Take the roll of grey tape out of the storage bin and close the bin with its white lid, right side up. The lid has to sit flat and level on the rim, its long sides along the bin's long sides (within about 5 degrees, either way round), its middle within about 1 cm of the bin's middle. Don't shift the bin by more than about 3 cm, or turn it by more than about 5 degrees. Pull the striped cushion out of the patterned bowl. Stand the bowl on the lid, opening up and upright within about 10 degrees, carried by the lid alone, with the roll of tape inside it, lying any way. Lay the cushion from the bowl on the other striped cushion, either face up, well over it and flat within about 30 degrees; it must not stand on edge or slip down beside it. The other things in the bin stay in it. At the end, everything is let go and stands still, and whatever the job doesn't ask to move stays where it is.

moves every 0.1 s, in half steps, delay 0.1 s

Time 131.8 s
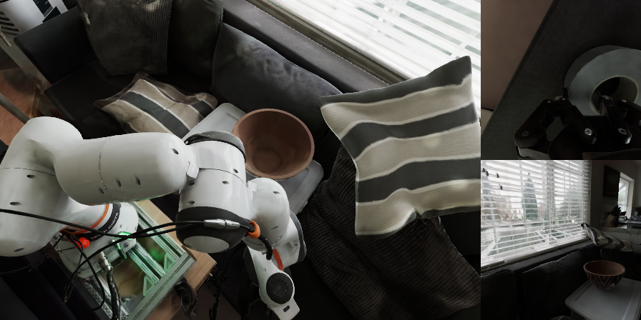C563 R526765249501600498518502598044e488603291

R484332521506500505490
R472328528505500506490
R466364527503500508490
R461352539505500508490
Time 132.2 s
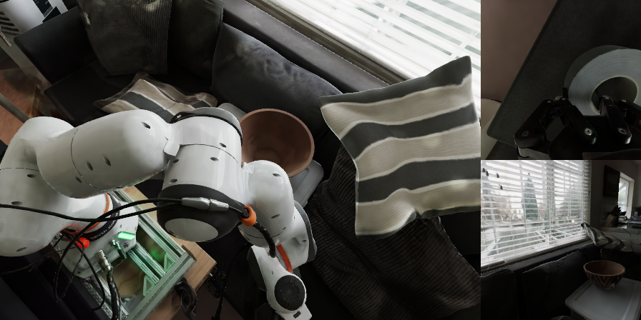C563 R530746248503600498518501598044e485588293

R458342549505500508490
R458370543505500508490
R453354556505500506490
R446344566505502506490
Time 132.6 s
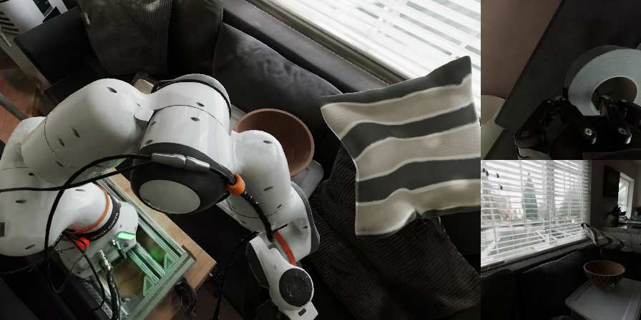C563 R529731250502600498518502598044e480575299

R447370556505502506490
R444358567506502505490
R441348573508502505490
R445376561508502505490
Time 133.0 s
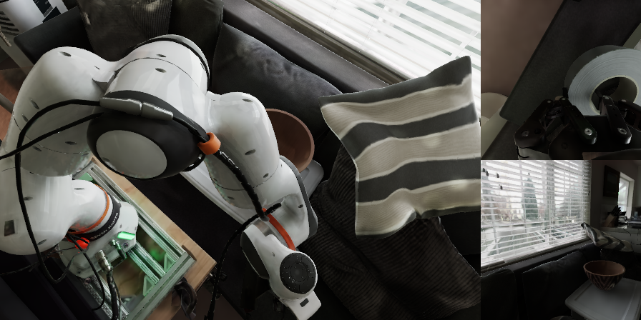C563 R527718254501600497518503598044e474564304

R443368573508502505490
R441364581510502505490
R444374590508502505490e368388495
R449390602510502503490
